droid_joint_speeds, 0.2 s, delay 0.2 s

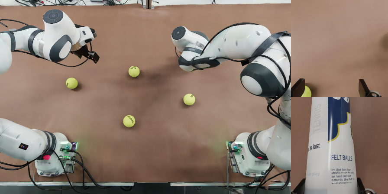R joints 45 34 -12 -111 -26 136 125, 532 -263 38, 15 -39 -91, -93 -36 0, 75. L joints -21 -9 -4 -145 0 144 -6, 430 332 199, 10 -4 -99, -33 -94 0, 85. Camera -72 20 1047, 32 1 -95, 0 -100 -1

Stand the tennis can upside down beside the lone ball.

[-0.34, -0.37, 0.30, -0.09, 0.68, 0.01, -0.60, 0.59, 0.00, 0.00, 0.00, 0.00, 0.00, 0.00, 0.00, 0.00]
